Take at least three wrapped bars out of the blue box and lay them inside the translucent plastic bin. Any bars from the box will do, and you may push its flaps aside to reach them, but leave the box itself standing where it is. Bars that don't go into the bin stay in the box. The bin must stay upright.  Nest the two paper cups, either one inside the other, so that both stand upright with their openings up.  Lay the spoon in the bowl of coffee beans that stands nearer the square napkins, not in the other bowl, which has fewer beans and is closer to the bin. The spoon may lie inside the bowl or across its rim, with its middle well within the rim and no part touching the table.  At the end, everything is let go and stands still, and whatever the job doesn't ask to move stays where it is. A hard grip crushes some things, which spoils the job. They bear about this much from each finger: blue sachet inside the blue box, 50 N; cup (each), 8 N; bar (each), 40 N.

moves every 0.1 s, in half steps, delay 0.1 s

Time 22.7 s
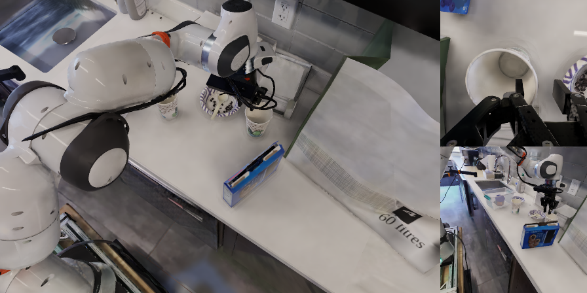C562 R522708394514598488415518550039e439608314

R502520496506500498500
R502520496
R502520494
R502520494
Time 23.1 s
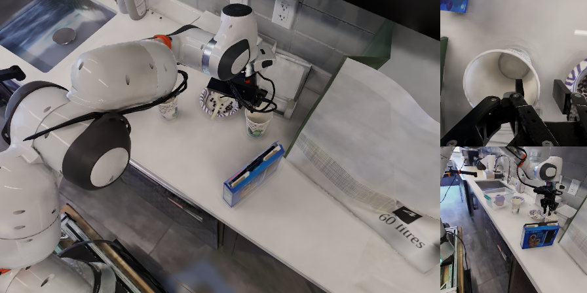C562 R522711394514598488415518550039e440608314

R500516494506500500466
R500512496506500500466
R500508498506500500470
R498506498506500500480
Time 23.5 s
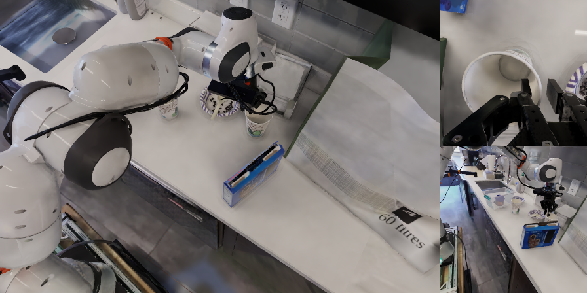C562 R523712394514598488415518550021e440609314

R498506498506500500490
R498506498
R496506498
R494502498
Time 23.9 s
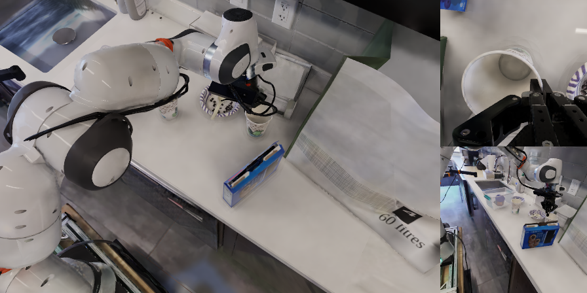C562 R523713394515598489415518550006e440609314

R492498498
R490494500
R490492500
R492492500
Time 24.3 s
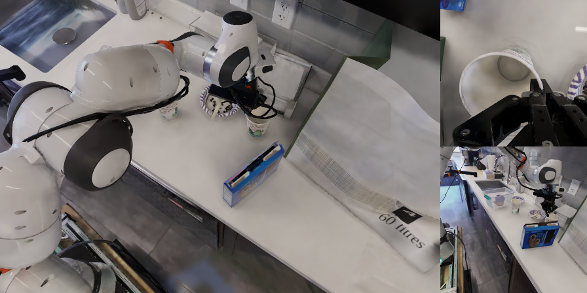C562 R523714394515598491415518550006e440608314

R496494498
hold
hold
hold
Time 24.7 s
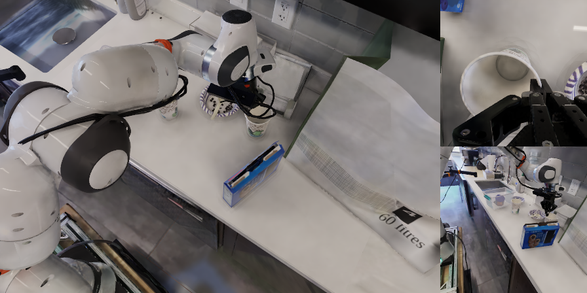C562 R522712394515599491415517551006e440607313

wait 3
R506502500496500494500
R512504498494500490500
R518500496492500488500
R524496492492500486500
R526486490492500488500
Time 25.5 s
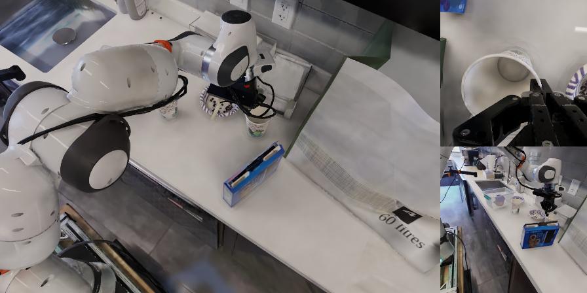C562 R523713393516598490415519550006e440607313

R530480490494502490500
R528462490496502490500
R524444492496502492500
R500414498496502492500
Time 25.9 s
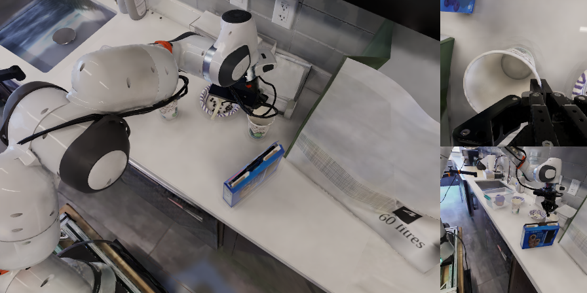C562 R525711392518598490416520550006e439607312

R474392502494500494500
R444400507494500494500
R424418509494502494500
R414440509494502494500
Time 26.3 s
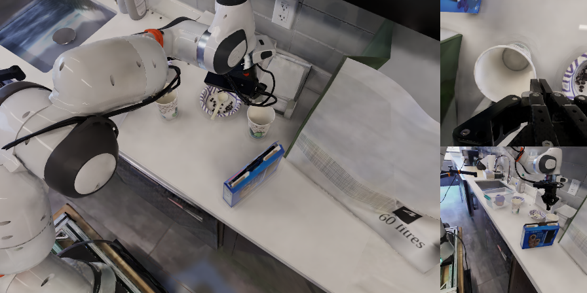C562 R521698394519598491415521549006e436603309

R434468499492504496500
R432480495492504496500
R430482495494504496500
R420478497494504494500
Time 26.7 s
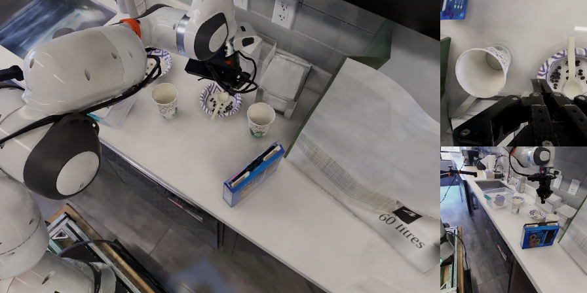C562 R509693397518598490415521549006e431599307

R434480495494504494500
R430474495494504494500
R428470495494504494500
R422466495496504494500
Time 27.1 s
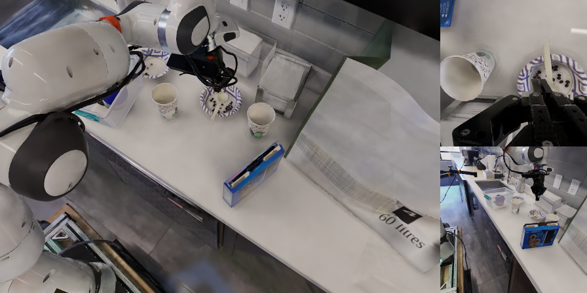C562 R498691399518598490415521549006e427596304

R438472495496504494500
R436468495496504494500
R434466495496504494500
R426462499496504494500
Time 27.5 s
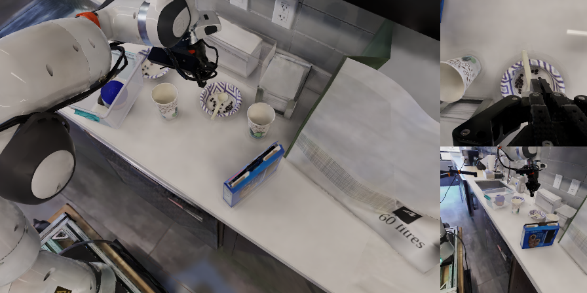C562 R485686400518598490415521549006e423594301

R444468499496504494500
R440466503496504494500
R440466505496504494500
R432462511494504494500
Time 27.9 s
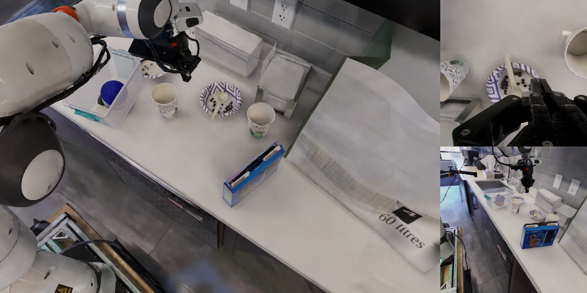C562 R475683402518598490415521548006e420592299

R448468509496504492500
R446466517496504492500
R446466525496506492500
R444464529496506494500
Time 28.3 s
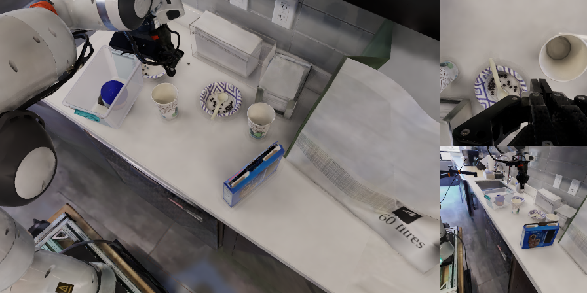C562 R464679404518598490415521548006e417591298

R454468529496506492500
R462478528496506494500
R472490526496506494500
R480498526496506494500
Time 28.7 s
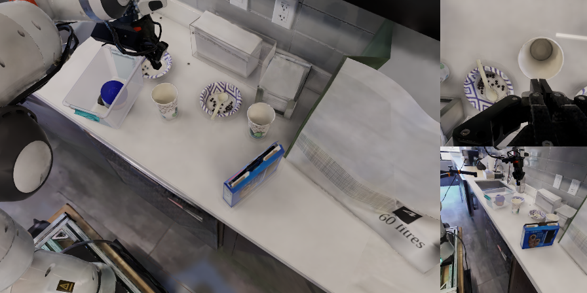C562 R454675408518598490415521548006e415591299

R484502528496506494500
R488504528496506494500
R492504526496506494500
R494502524496506494500
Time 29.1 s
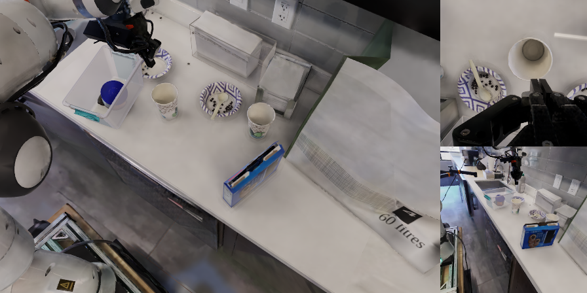C562 R450676409518598490415521548006e415592300

R496502522496506494500
R496500522496504494500
R496500522496504494500
R502500518496506494500
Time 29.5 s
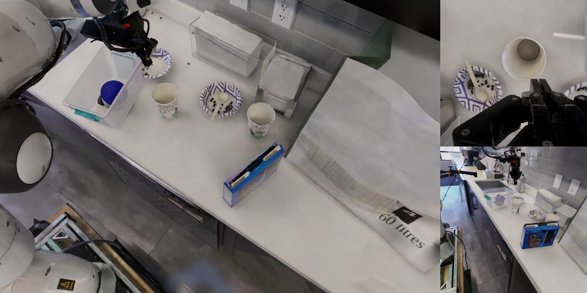C562 R448676411518598490415521548006e414592301

R506498516496506494500
R510498514496506494500
R512498514496506494500
R510498514496506494500
R510498514496506494500
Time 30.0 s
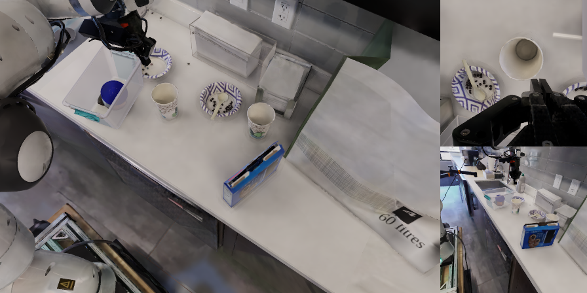C562 R447677411518598489415521548006e414593301

R510498514496504494500
R508498512498502494500
R506498508
R506498502
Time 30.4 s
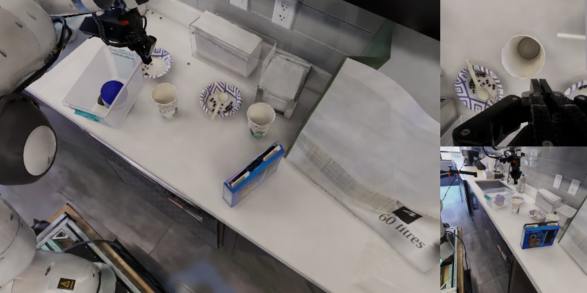C562 R448677413521597487417524550006e414594304

R504496498
R502496496
R500498496
R498498496
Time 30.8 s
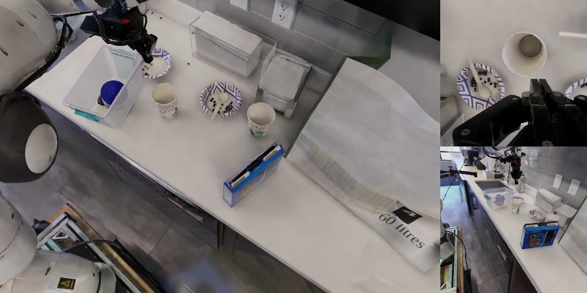C562 R448676414521597487417525550006e414594305

R498500496
R498500494
R500500494
R500500494
R500500494
R498500494
R498500494
R498500494
R498500496
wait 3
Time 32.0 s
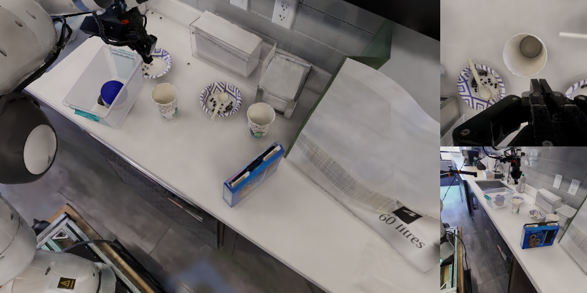C562 R448676413521597487417525550006e414594304

hold
hold
hold
R502508494506514504533
R504518486514526508533
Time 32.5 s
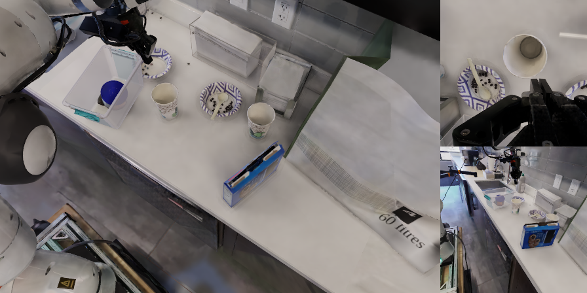C562 R448676413521597487417525550009e414593303

R506526478520540510531
R504530472524548512521
R504532468526552514511
R500530466526552514500
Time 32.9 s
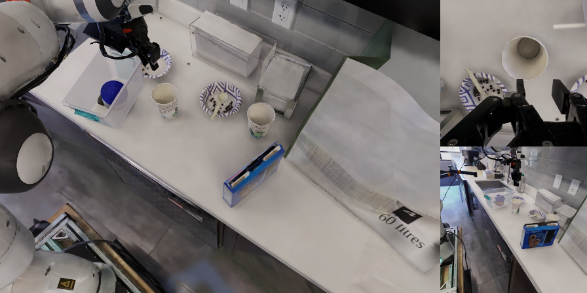C562 R450680411517598492425518564038e415592300

R498530466526552514500
R498528464526552514500
R498526464526552514500
R500524464526554514500
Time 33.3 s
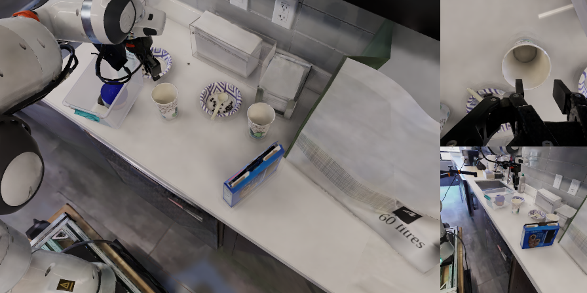C562 R451685406510600502444504583040e415589292

R500522464526554514500
R500520464526554514500
R500520464526552514500
R500520464526552514500
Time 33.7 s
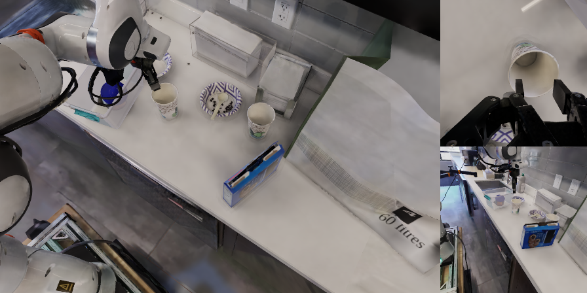C562 R451689401506599510463493593040e414587285

R502520466526554514500
R504520466526554514500
R504520470526552514500
R504518474524548512500
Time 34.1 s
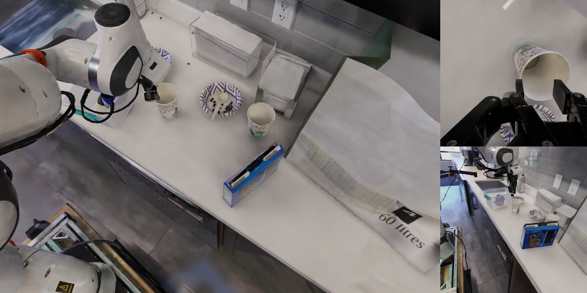C562 R452693396505598521486480597040e413585279

R504512480520540510500
R502510488516532508500
R504508496512526508500
R504510502510524508500
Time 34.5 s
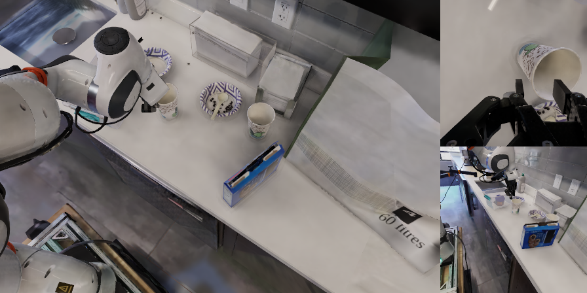C562 R452697393506596528503472596040e413585274

R506510504510522508500
R508512506510522506500
R508510506510520506500
R508504508506516504500
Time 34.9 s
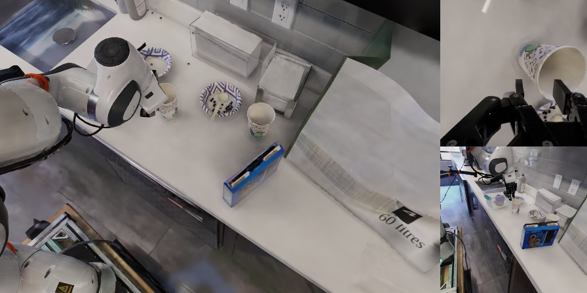C562 R452699392506595531512468594040e413584274

R506500508504512504500
R506494512504508504500
R506494512504508502500
R506494512504506502500
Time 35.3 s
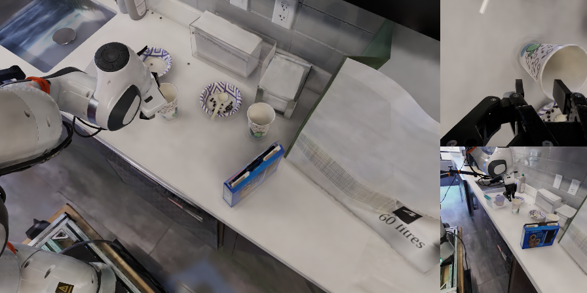C562 R452700391506594532514467593040e413584274

R506494512502506502500
R504494510502506502500
R502496510
R502496510
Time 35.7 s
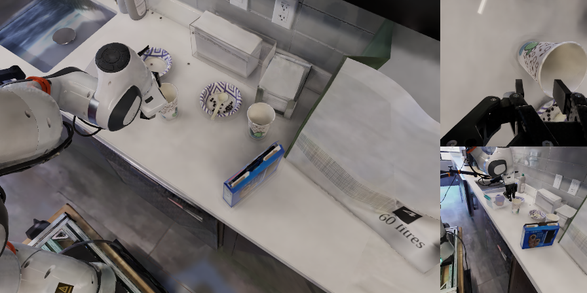C562 R453700392506594533517466593040e413584274

R500498508
R502498508
R502500506
R502502504
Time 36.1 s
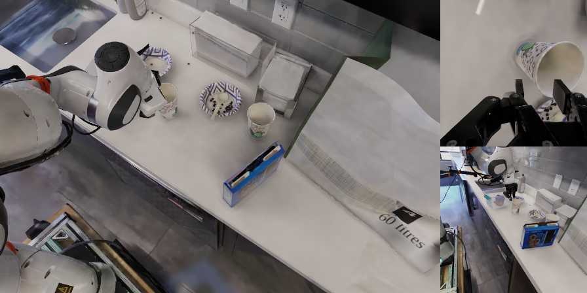C562 R453699392507594534518465592040e412584274

R502504502
R500506500
R500506500
hold
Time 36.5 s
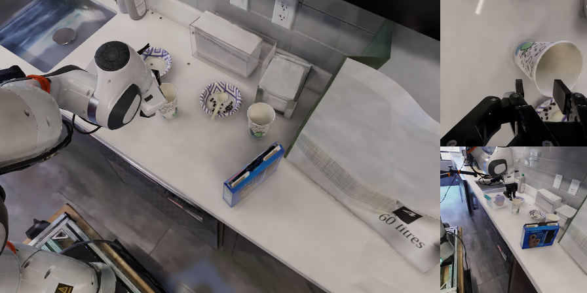C562 R453699393507594534518465592040e412585274

hold
hold
hold
hold
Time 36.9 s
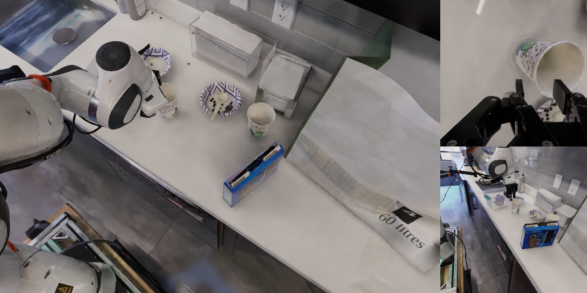C562 R453700393507594534518466592040e413585275

hold
R498514506
R496530514
R496544520
R500550524
R502544524
R504538522
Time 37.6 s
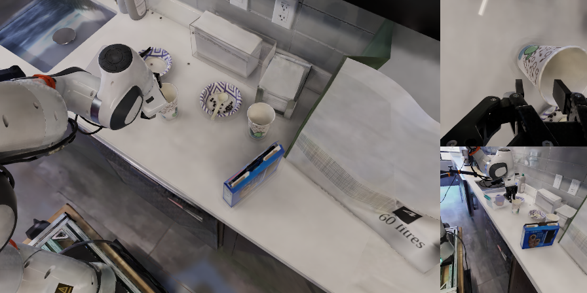C562 R452705394506594532519467593040e413585279

R504530520
R504524518
R502520516
R502516514504496498500
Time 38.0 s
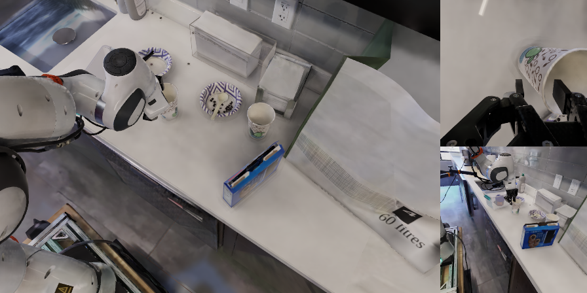C562 R453709396506595532520468593040e415586284

R502514514504496498500
R502516514504496498500
R502514514504496498500
R502512512504496498466
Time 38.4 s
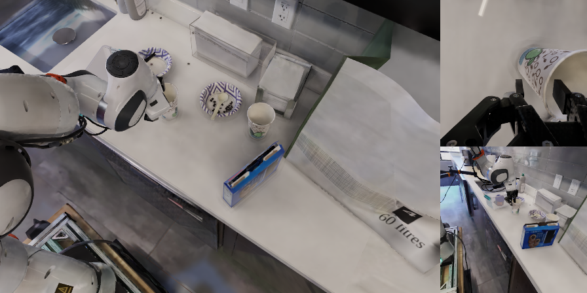C562 R453712397506595532520468592040e415587286

R500506510504496496466
R500502508504496496470
R500500506502496496480
R500500506502496496490
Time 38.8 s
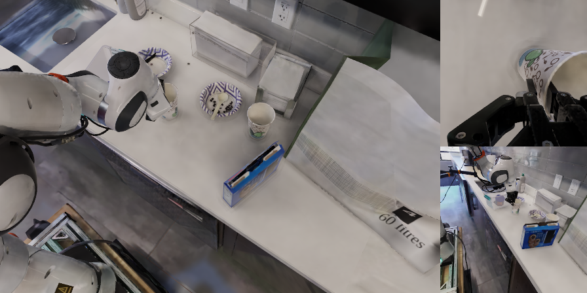C562 R453713397506594532520467592011e416587288

R502500504
hold
R504502500
R504502498
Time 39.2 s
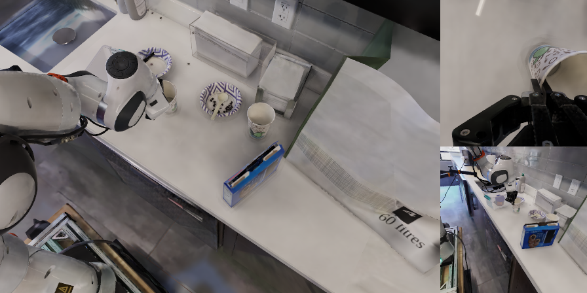C562 R453713398506594533518466592006e415588288

R504500496
R502500498
hold
hold
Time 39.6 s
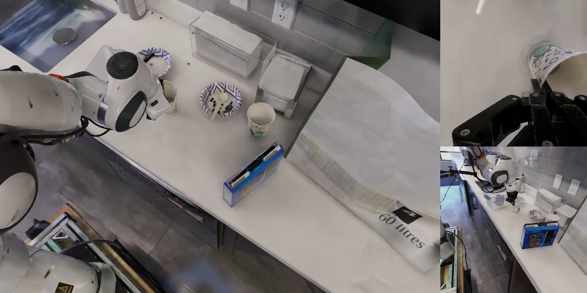C562 R453713398507594533517466592006e416588288

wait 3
R502500506
R502498514
R504498522
R506500528
R506498530
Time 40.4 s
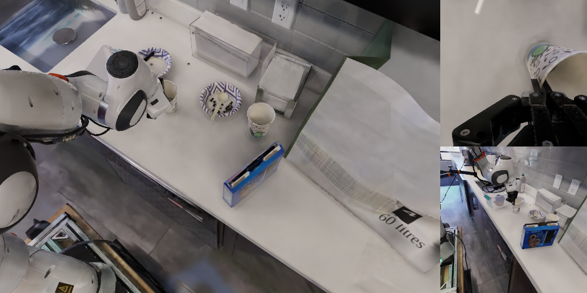C562 R453713400507594534517466592006e416588289

R504496530
R504488528
R502484526
R502472520
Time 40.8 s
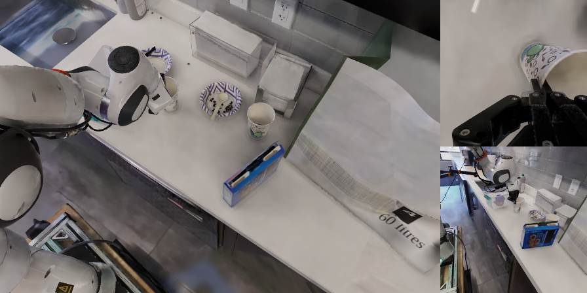C562 R454711403507593535516465592006e416588291

R500462516
R500452510
R498446504
R496456498
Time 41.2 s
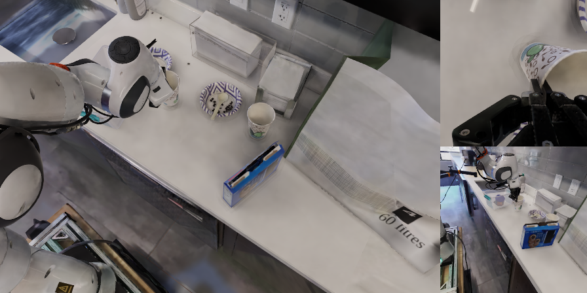C562 R455707407508594535516465592006e416588291

R494466492
R492480490
R492488488
R494490488
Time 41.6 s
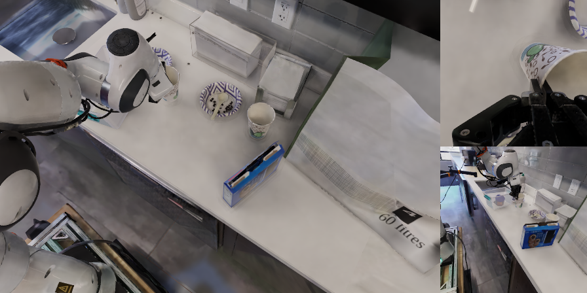C562 R456704408508593535516465592006e416588289

R494490488
R494490492
R496490494
R498494496
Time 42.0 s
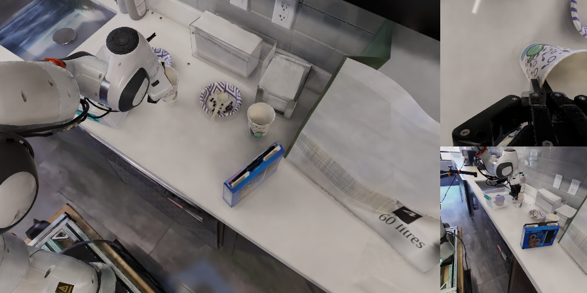C562 R455703406507594533518466592006e416588288

hold
hold
R500504500
R500504500
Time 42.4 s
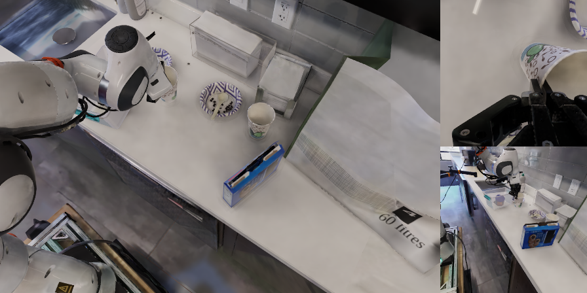C562 R455702406506594533518467593006e415587287

R500504500
R500504500
R500504500
R500504500
R500504500
R500504500
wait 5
R518470496
R534440490
R560430481
R578426471
R574440469
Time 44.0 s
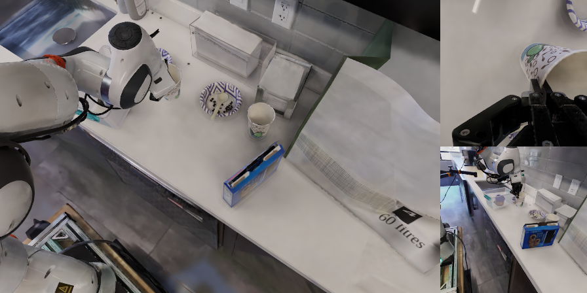C562 R459698405507594533519466592006e416587286

R576454467
R574464469498494502500
R562472475498494504500
R568470475498496504500
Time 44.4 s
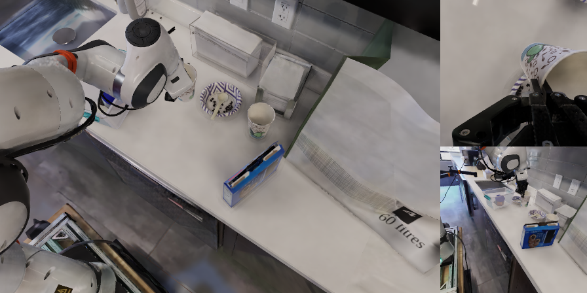C562 R472692400509594532519467592006e417586282

R572468475
R564470479498496504500
R570468477498494504500
R574466479498494502500
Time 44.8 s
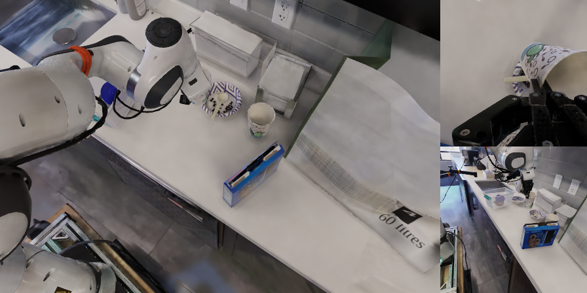C562 R482690395509595531519468593006e418586281

R566470483
R572470483
R576470483498496504500
R568472487498496504500
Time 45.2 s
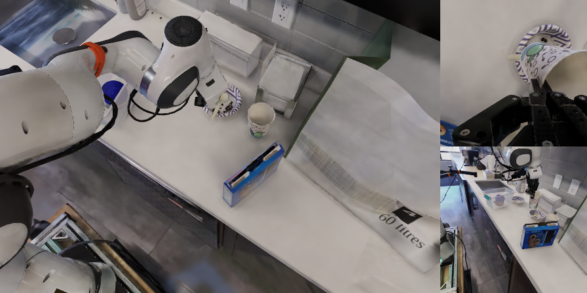C562 R493686390509595529519469593006e420586281

R576470487
R578468489500496504500
R570470491500494504500
R576470489498494504500
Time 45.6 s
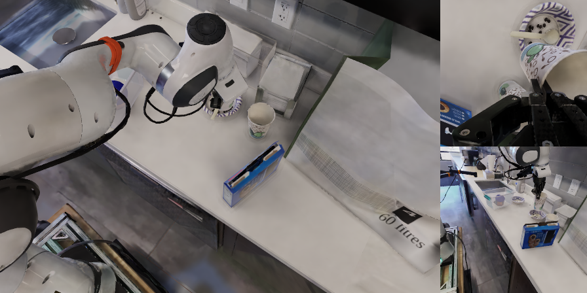C562 R504682386509596528519471594006e422587282

R580470487498494502500
R572472491
R576474491
R572476493500494504500
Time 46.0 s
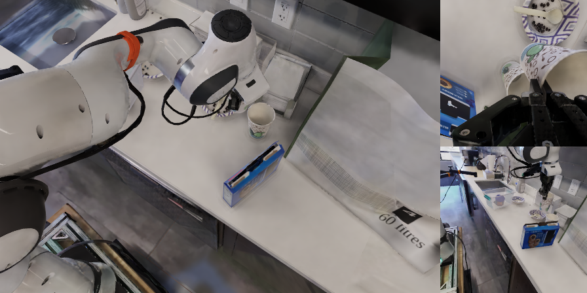C562 R514678382510596526519472594006e424588284

R568478493500494504500
R554482499500494504500
R546490503502494504500
R538496506502494504500
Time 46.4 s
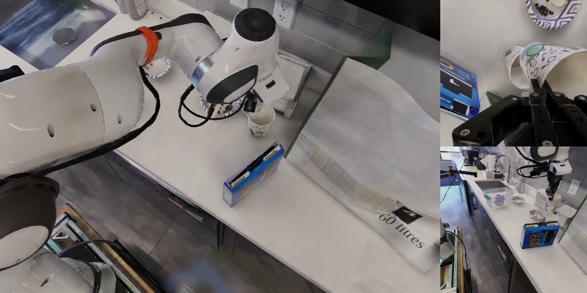C562 R524676378510596525519474595006e427589286

R534500506502494504500
R532500504502494504500
R528498506504494504500
R524496506504494502500
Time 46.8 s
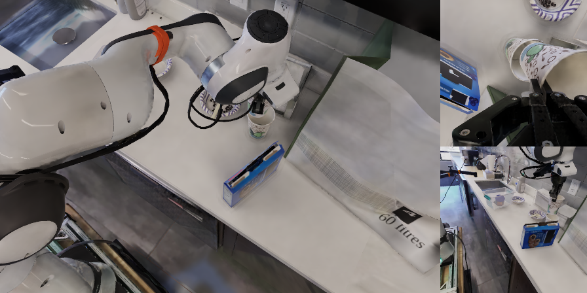C562 R528676377509597524519474595006e429590288

R522496506504494502500
R522496506504496504500
R520494508504496504500
R516494508504494504500
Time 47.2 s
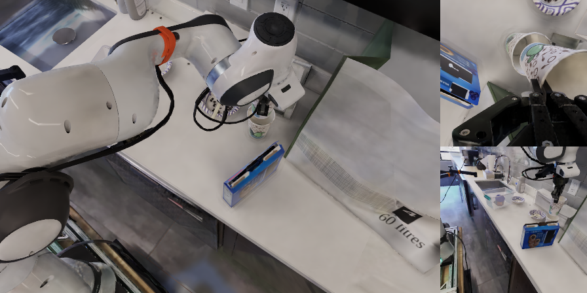C562 R531677376510596525519474595006e431591289

R510494510504494504500
R506494512504494504500
R504494512504494502500
R502494512504494502500
